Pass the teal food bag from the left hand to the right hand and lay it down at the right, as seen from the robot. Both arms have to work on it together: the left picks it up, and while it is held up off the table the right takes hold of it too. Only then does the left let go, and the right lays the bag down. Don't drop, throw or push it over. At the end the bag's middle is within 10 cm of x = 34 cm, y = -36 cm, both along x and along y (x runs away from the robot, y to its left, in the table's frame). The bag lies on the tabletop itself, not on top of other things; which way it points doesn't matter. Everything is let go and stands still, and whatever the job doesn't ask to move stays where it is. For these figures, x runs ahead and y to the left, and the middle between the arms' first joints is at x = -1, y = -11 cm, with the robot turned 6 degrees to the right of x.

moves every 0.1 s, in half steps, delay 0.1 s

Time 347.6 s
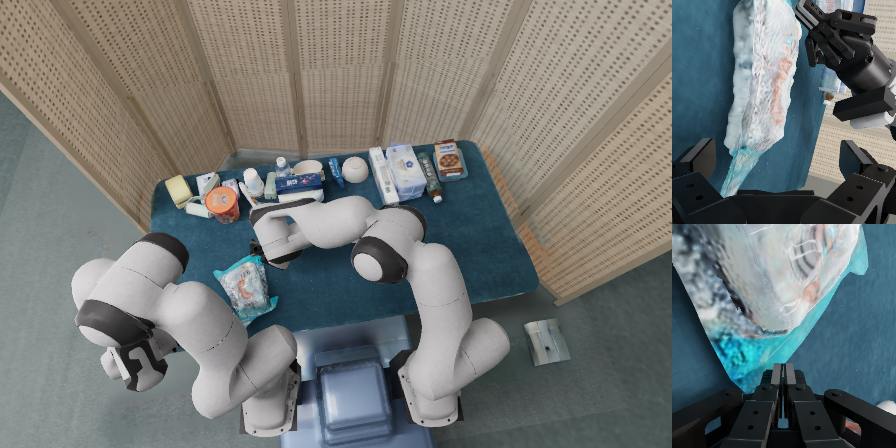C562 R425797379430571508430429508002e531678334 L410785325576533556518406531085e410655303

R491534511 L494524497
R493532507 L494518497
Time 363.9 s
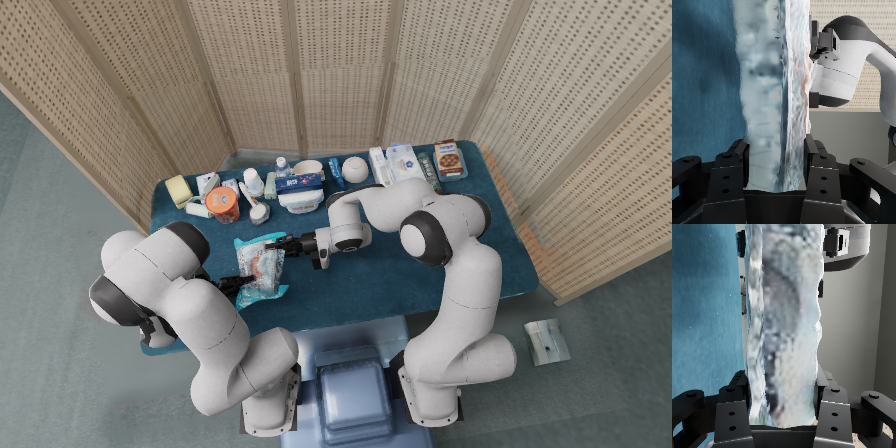C562 R444768369401506485494400502036e559666338 L436768343595503532503400501032e415656310

L500498500502500500540
L498506498500500502540
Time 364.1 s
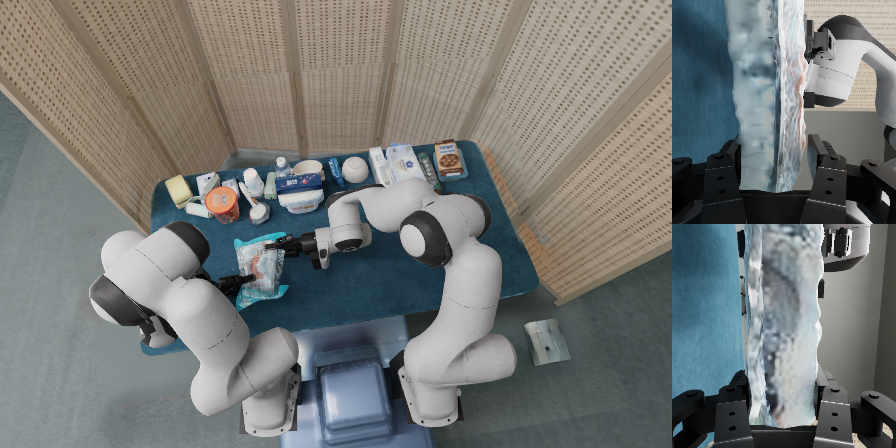C562 R444768369401506485494400501036e559666338 L437767343595501531501400500048e415656310

R504498502 L496512498499500506530
R505498506 L496512498499500506518
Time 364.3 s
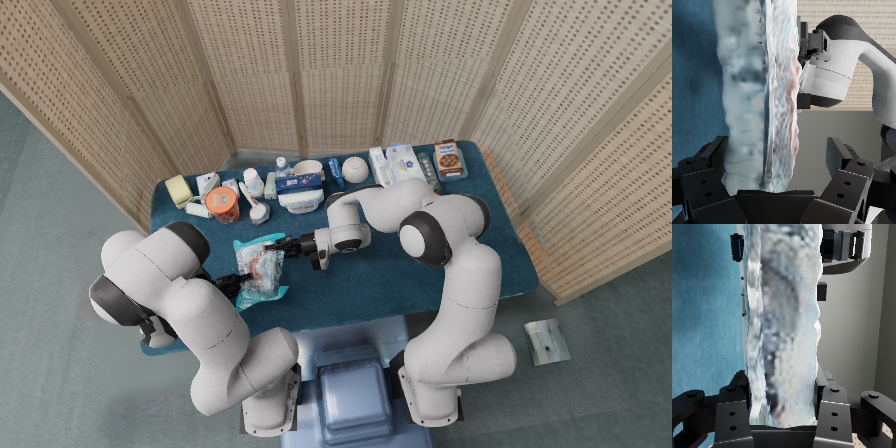C562 R443768368401506485494400501036e559666338 L437767343595500531500400500079e415656310

R505498506 L496512498499500506506
R505498506 L496510498
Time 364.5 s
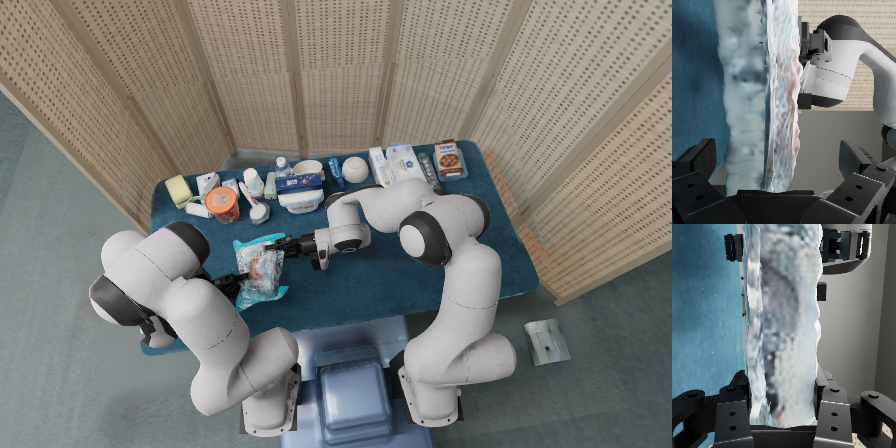C562 R443768368401506485494400501036e559666338 L437767343595501531501400500085e415656310

R504498504 L498508498
R504498504 L498504498
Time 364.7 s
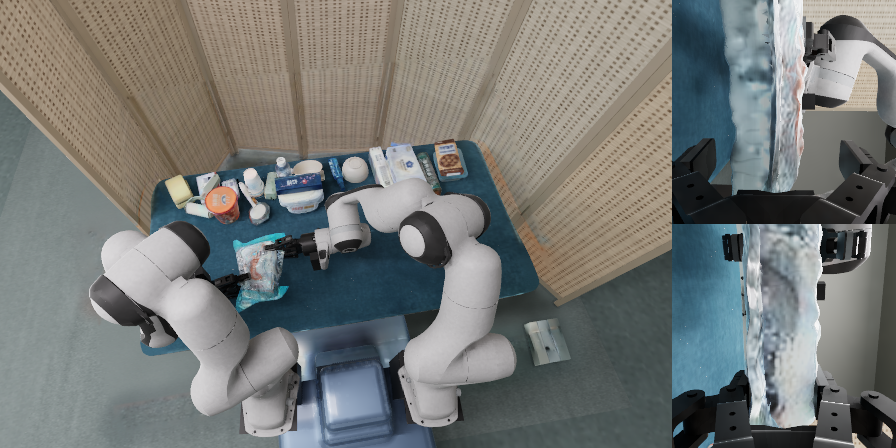C562 R443768368401506485494400501036e559666338 L436768343595502531502400501085e415656310

R504498504
R504498502
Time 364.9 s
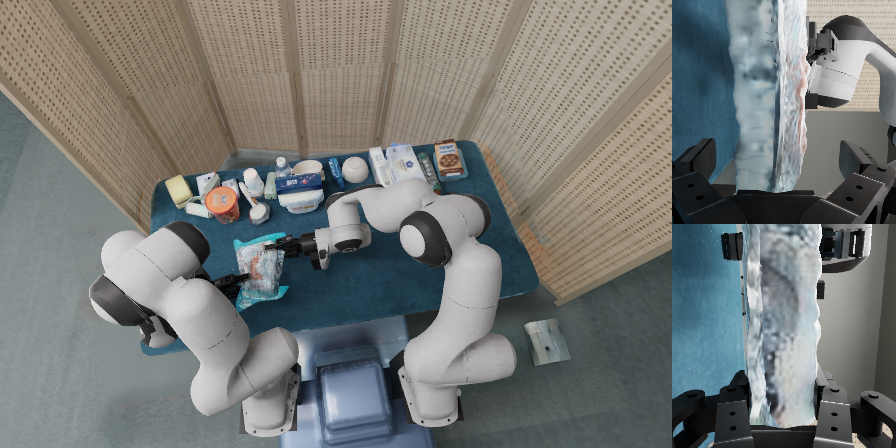C562 R444768369401506485494400501036e559666338 L436768343595503532503400501085e415656310

hold
hold
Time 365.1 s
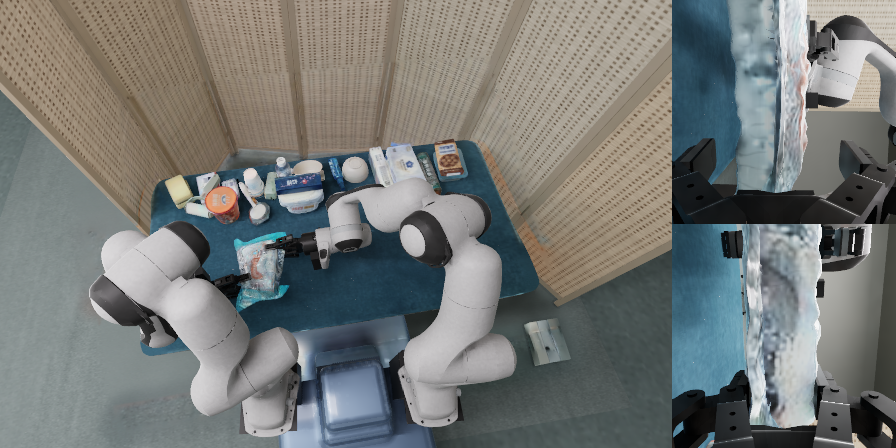C562 R444768369401506486494400501036e559666338 L436768343595503532503400501085e415656310

R500498496
R500498498
R514498501
R530498503
R569500509 L496496496
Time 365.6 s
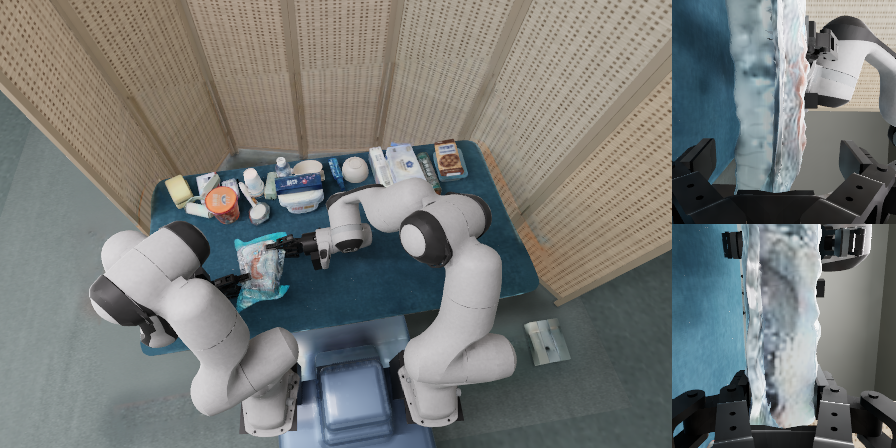C562 R445769369401506486493400502036e560666338 L436768343595503532503400501085e415656310

R604502512500498498490 L489494495
R648502515 L477492490
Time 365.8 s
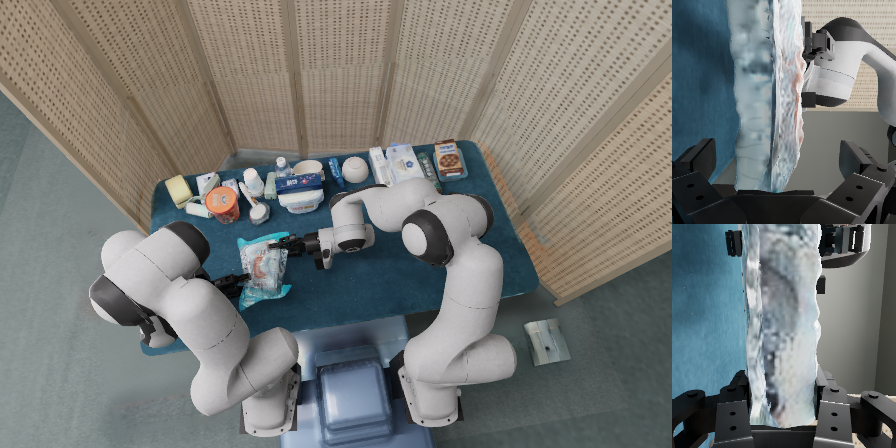C562 R450770371401506487494400503036e562666339 L436768343595503532503400501085e415656310

R677500516504496496490 L462488486
R690496515504496496490 L446482479
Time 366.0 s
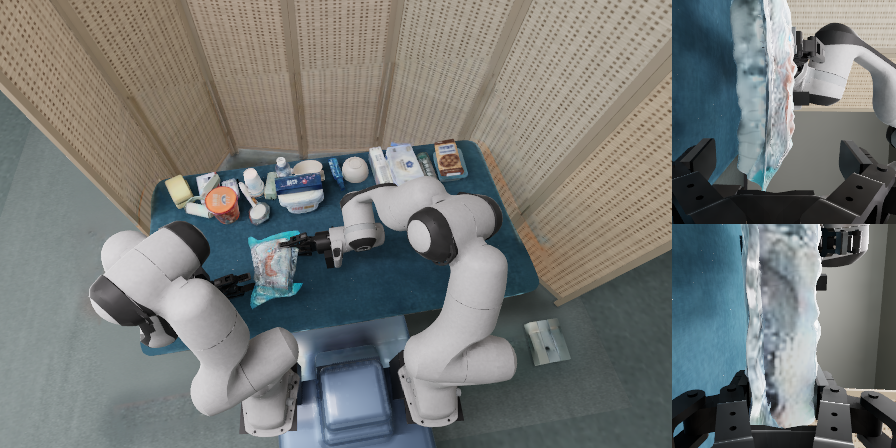C562 R458771373401506487493400502036e565665339 L436768343595503532503400501085e415656310

R692492513503496494490 L435476474
R688492509503494494490 L435472474
